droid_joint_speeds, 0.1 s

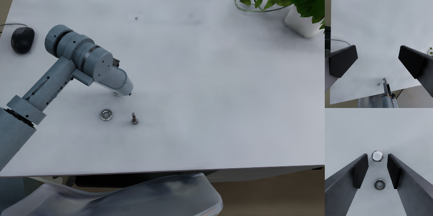R joints 2 99 49 -52 26 76 -6, 599 19 60, 22 21 -95, 69 -72 -1, 38. L joints -14 37 -32 -110 121 -90 40, 463 419 226, 33 1 -94, 94 0 33, 88. Camera 583 -315 631, 20 35 -91, 93 -36 6

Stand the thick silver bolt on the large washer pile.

[0.03, 0.10, 0.03, 0.28, -0.04, -0.18, -0.07, 0.56, 0.00, 0.00, 0.00, 0.00, 0.00, 0.00, 0.00, 0.00]
